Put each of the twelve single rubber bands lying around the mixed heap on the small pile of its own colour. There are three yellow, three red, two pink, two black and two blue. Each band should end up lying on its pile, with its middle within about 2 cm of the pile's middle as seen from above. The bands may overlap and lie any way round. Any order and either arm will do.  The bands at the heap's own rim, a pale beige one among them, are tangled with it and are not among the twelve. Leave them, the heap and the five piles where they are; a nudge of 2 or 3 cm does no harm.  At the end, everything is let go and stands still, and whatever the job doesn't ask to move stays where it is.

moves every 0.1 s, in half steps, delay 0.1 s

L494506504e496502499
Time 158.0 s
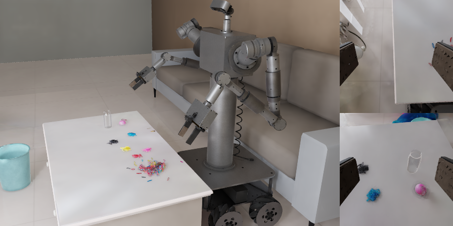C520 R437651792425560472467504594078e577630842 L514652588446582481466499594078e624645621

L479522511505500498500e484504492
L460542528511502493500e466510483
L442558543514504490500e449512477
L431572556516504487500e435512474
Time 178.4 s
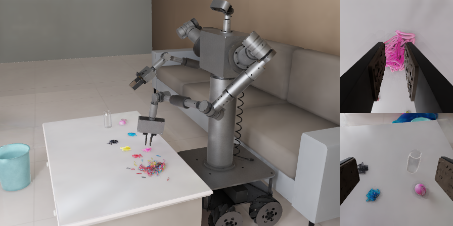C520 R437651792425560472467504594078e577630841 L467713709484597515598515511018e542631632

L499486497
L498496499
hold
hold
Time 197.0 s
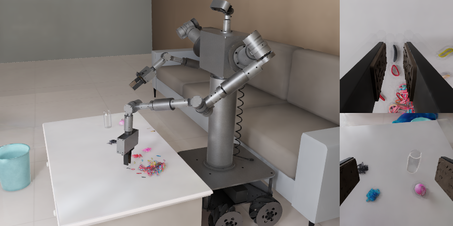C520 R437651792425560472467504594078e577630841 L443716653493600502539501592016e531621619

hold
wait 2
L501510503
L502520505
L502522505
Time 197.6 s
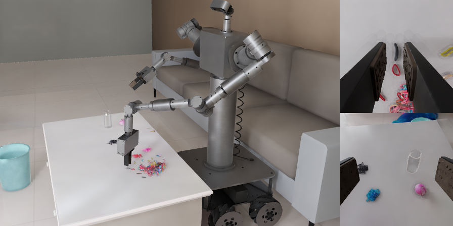C520 R437651792425560472467504594078e577630841 L444717652493600502539501592016e531621619

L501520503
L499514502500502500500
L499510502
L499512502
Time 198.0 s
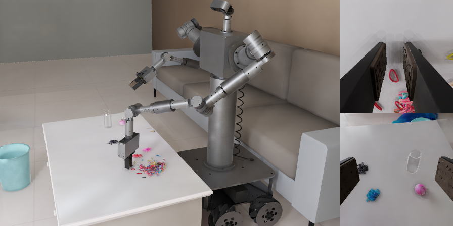C520 R437651792425560472467504594078e577630841 L444721653494600502539500592016e531622621

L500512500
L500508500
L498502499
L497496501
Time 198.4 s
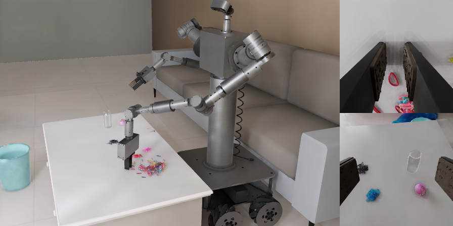C520 R437651792425560472467504594078e577630841 L444722653494600502540500592016e531621622

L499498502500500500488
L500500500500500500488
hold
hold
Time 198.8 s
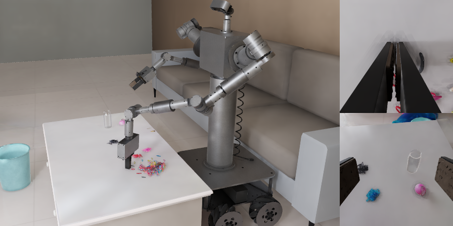C520 R437651792425560472467504594078e577630841 L444722653493600502540501592001e531621622

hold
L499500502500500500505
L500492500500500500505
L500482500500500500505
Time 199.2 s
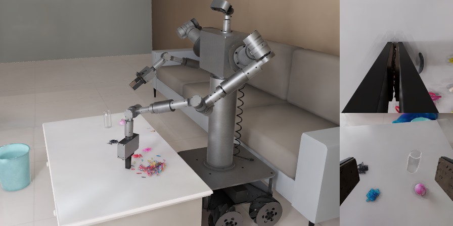C520 R437651792425560472467504594078e577630841 L444722653493600502540500592000e531621622

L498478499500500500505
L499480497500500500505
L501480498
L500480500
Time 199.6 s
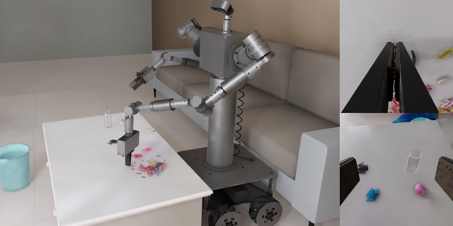C520 R437651792425560472467504594078e577630841 L444718654493600503540500591000e531621620

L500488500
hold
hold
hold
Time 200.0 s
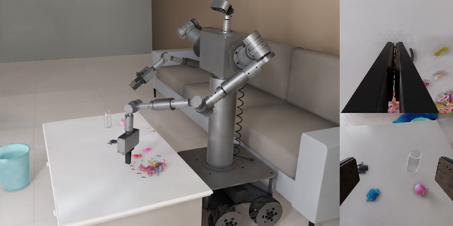C520 R437651792425560472467504594078e577630841 L444716654493600503540500591000e531621619

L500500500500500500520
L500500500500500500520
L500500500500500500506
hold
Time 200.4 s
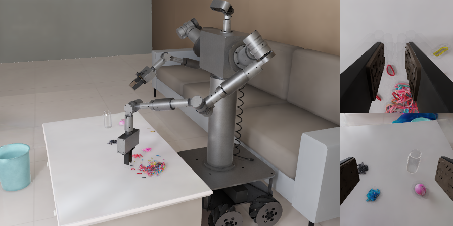C520 R437651792425560472467504594078e577630841 L444716654493600503540500591021e531621619

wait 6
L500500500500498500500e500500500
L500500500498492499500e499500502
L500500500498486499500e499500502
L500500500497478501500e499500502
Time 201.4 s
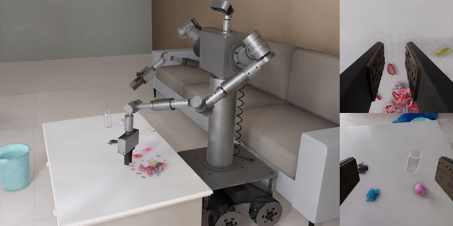C520 R437651792425560472467504594078e577630841 L444716654494600502536500593021e531621619

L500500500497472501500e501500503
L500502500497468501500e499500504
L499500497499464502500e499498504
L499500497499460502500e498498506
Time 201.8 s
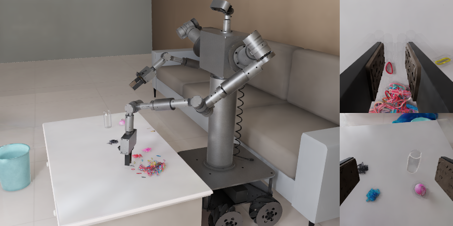C520 R437651792425560472467504594078e577630841 L444716653493600499514502599021e531621620

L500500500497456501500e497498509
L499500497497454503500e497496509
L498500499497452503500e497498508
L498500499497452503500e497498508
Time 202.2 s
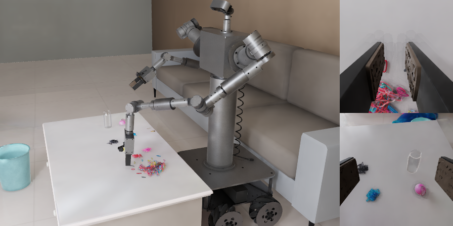C520 R437651792425560472467504594078e577630841 L444716652492600494480504598021e531621621

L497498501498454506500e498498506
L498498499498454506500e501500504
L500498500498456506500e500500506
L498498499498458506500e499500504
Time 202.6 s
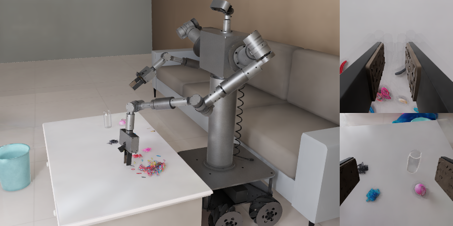C520 R437651792425560472467504594078e577630841 L443716652491599490446504584021e530620622

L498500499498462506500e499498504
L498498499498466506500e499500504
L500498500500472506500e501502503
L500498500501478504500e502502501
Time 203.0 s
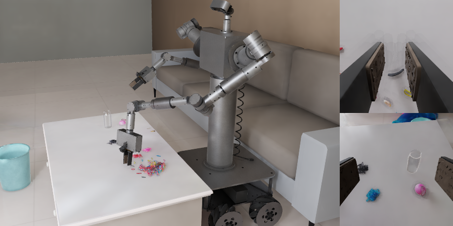C520 R437651792425560472467504594078e577630841 L443716652490599486425502566021e530620624

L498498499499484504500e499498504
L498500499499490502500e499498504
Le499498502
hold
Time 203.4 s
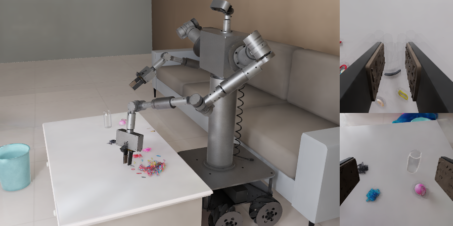C520 R437651792425560472467504594078e577630841 L443716652490598485419501558021e530620624

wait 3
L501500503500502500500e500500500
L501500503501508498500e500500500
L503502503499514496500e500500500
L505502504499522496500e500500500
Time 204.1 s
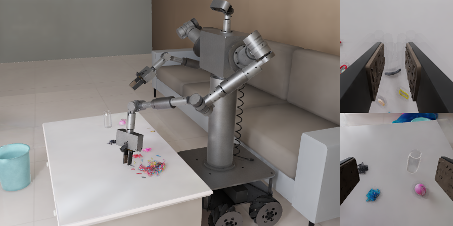C520 R437651792425560472467504594078e577630841 L443716652490598485421501561021e530620624

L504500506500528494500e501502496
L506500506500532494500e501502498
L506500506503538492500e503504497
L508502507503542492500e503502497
